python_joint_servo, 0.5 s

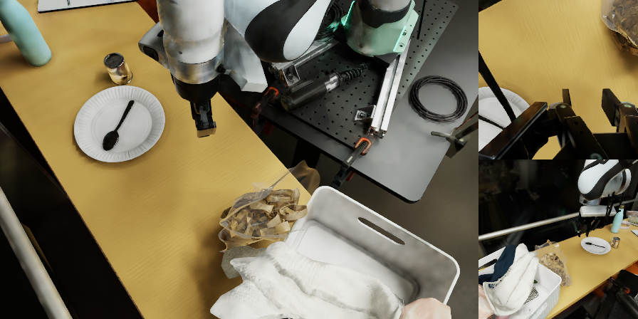R joints 31 10 -42 -124 9 134 23, 556 -100 236, 4 0 -100, 63 78 2, 38. Camera 851 221 919, -36 -28 -89, -61 79 0
arm.servo_j([0.535, 0.183, -0.728, -2.157, 0.158, 2.337, 0.393])
arm.gripper.move(0.038)

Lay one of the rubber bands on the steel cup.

arm.servo_j([0.640, 0.120, -0.673, -2.130, 0.080, 2.235, 0.626])
arm.gripper.move(0.031)
